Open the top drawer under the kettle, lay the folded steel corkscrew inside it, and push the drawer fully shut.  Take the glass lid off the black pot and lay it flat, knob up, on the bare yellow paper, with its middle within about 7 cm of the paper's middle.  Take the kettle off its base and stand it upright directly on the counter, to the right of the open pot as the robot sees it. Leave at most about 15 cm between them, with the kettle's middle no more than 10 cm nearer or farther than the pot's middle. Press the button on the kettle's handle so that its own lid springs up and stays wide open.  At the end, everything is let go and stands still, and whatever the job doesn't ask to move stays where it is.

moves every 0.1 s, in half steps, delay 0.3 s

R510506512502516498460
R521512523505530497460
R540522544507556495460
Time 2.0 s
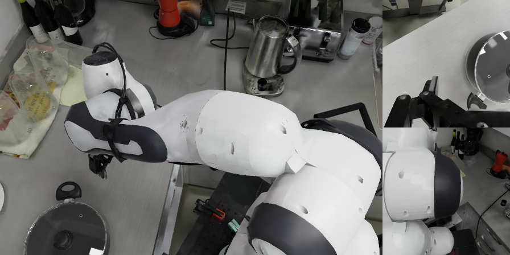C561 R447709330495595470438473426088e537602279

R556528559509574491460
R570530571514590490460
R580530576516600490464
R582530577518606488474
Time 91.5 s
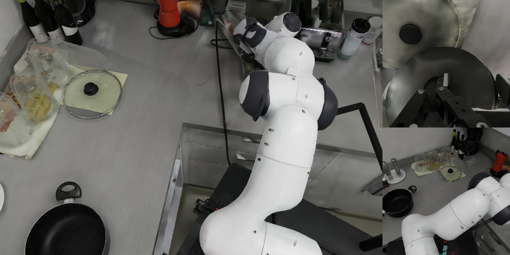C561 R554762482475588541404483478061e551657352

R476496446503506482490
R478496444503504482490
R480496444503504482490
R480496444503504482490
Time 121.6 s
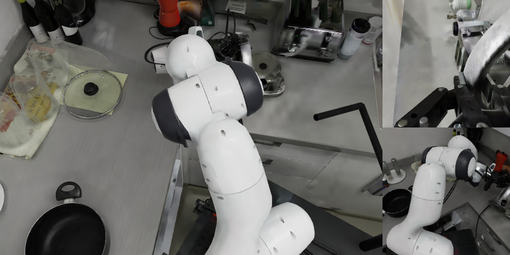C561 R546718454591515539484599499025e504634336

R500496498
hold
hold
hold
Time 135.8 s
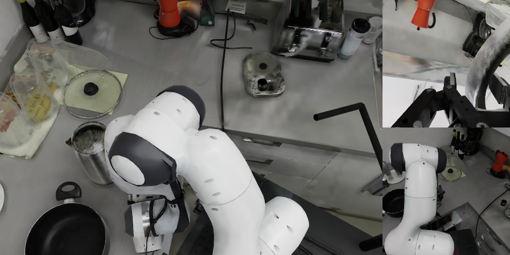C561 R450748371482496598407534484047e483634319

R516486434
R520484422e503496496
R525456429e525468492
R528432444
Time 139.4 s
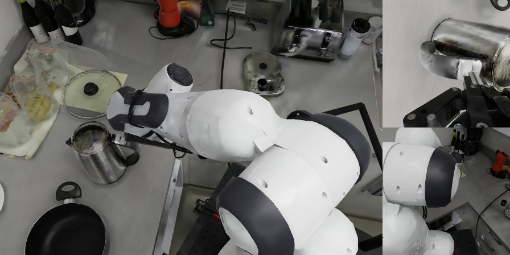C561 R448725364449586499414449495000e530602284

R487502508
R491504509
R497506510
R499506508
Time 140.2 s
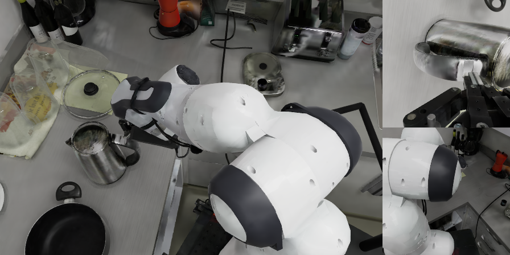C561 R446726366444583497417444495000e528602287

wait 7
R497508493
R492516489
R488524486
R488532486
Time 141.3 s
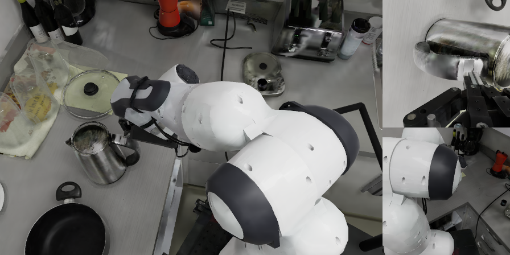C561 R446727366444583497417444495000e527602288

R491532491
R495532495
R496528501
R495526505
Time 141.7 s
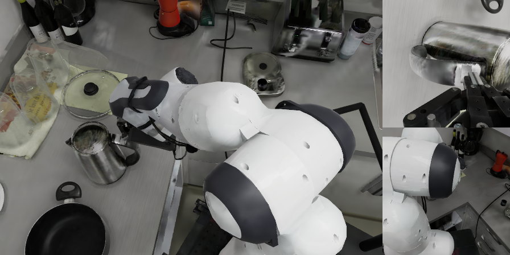C561 R444728364443582496418442495000e526603289

R495520507
R495516507
R497512510
R497510510
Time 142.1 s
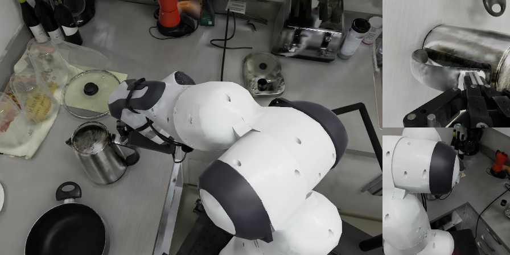C561 R444731363443582495418442496000e524603290

R499510510
R499510508
R497508506
R497506504
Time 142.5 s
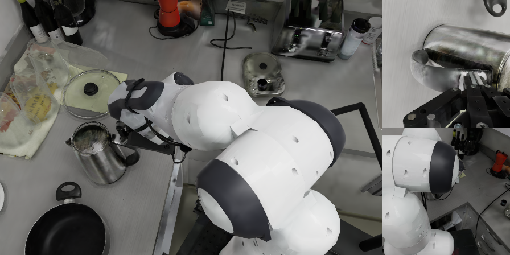C561 R443731363443582495418443495000e524603290

R497504504
R500500502
hold
hold
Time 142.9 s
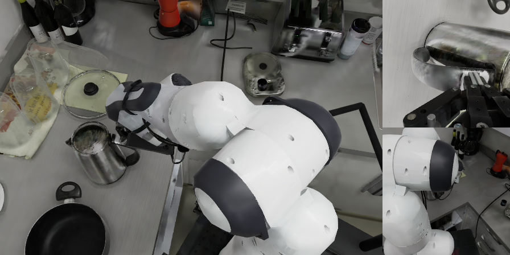C561 R443733364444583497417444495000e523603291

hold
R498502500
R498506500
R498506500
R498506500
R498504500
R498504498
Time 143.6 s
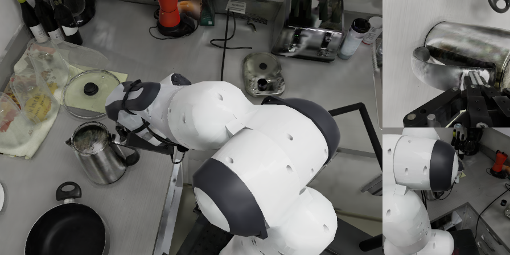C561 R443733364444583497417444495000e522603291

hold
hold
hold
hold
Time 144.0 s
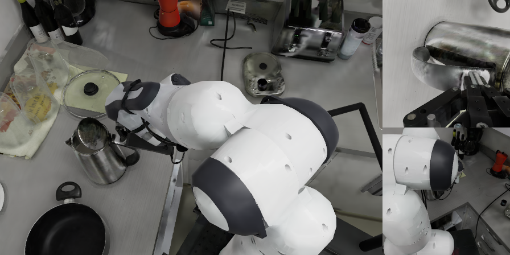C561 R443733364444583497417444495000e522603291

hold
hold
hold
hold
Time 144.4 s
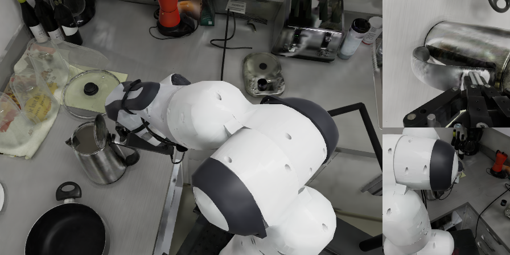C561 R443733364444583497417444495000e522603291

hold
R514482498498500500540
R528460500498500500540
R548432501498500500540
R566402502498500500540
R577384497497502504539
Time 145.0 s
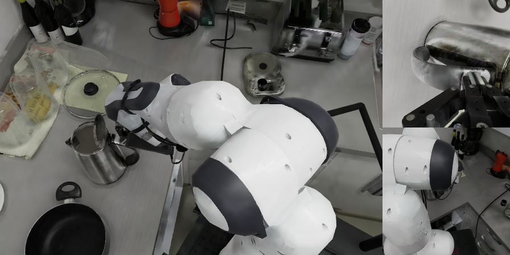C561 R443733364444583497417444495008e523603291

R582378490497502504530
R567408482497504504521
R552440477496504501512
R536468475
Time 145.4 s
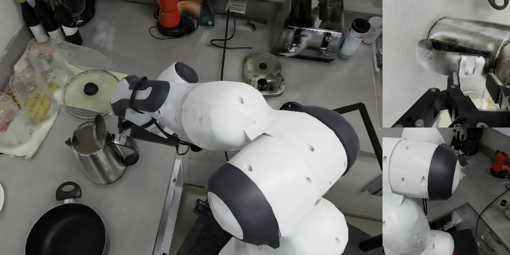C561 R448724367445584497417445493044e528602287

R529484478
R527488484
R526486486
R524484489
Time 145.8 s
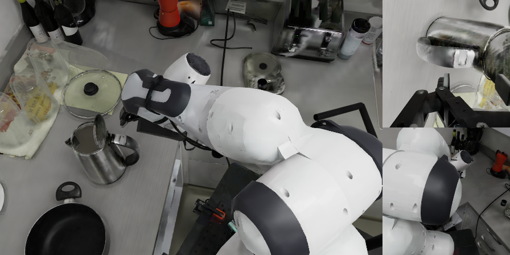C561 R452716367444583498418444494061e535601280

R517484492
R511488494
R505494497
hold
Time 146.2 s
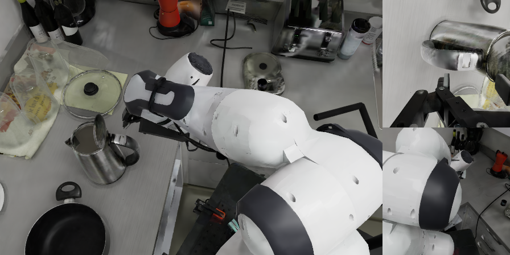C561 R454716365445583497417445495061e537602279

R498504502
R497506504
R497504504
R497504504
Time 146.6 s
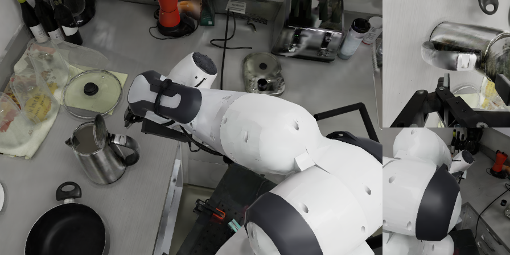C561 R456714364444583497417444496061e539602276

R497504504
R497504504
R497504504
R495504503
R495502505
R495500505
R495498505
R495496505
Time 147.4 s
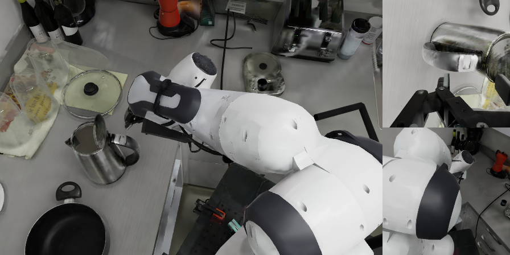C561 R456715364444583496417444496061e539602277

R495498503
hold
hold
hold
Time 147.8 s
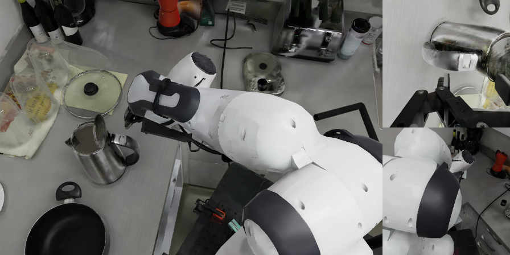C561 R455715365445583497417444496061e539602277

hold
hold
hold
hold
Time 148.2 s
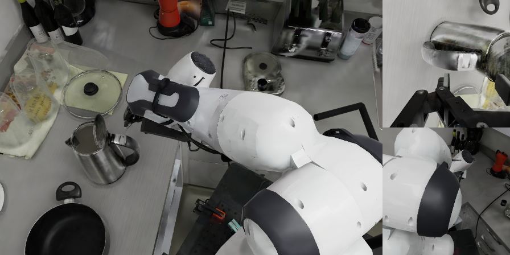C561 R455715365445583496417444496061e538602277

hold
hold
hold
hold
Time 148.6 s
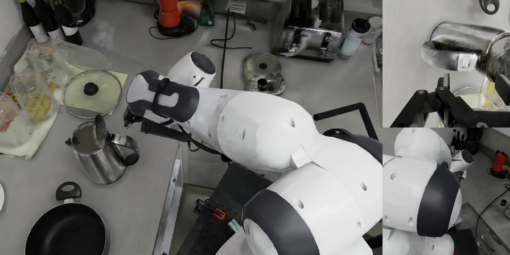C561 R455715365445583496417444496061e538602277

hold
hold
hold
hold
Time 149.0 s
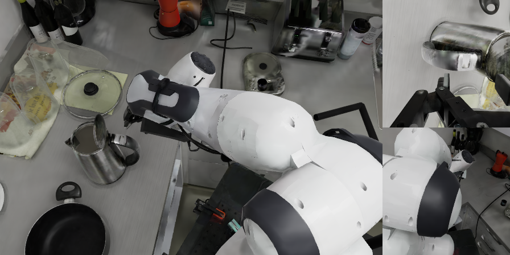C561 R455715365445583496417444496061e538602277

done
